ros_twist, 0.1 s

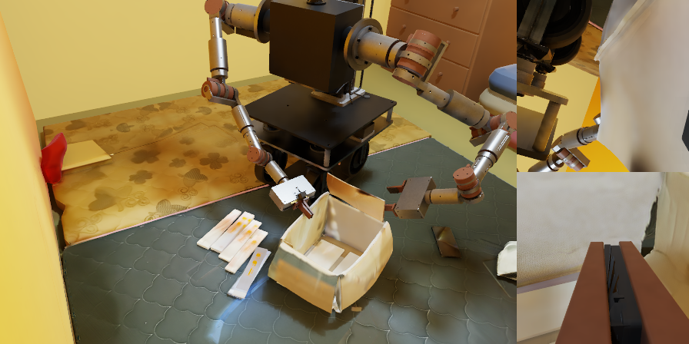R 316 284 222, 23 93 -30, 97 -24 0, 0. L 144 482 292, 1 -88 -48, 94 18 -29, 72. Camera 1320 938 1210, -62 -55 -56, -66 75 0

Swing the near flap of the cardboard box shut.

right_twist: {linear: {x: -0.004, y: -0.007, z: 0.000}, angular: {x: 0.00, y: 0.00, z: 0.00}}
right_gripper: {position: 0.000}
left_twist: {linear: {x: 0.041, y: -0.006, z: -0.026}, angular: {x: 0.12, y: 0.04, z: -0.02}}
left_gripper: {position: 0.072}
